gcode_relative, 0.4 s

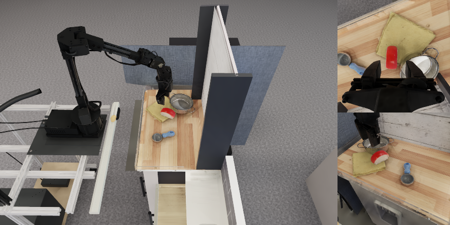R 275 86 100, 4 0 -100, 34 94 2, 42. Camera 308 -563 747, -1 66 -75, 100 2 0

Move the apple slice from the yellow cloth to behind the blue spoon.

G91 G1 X-5.9 Y-0.7 Z-9.3 A-0.1 B2.2 C-1.5 S42.5
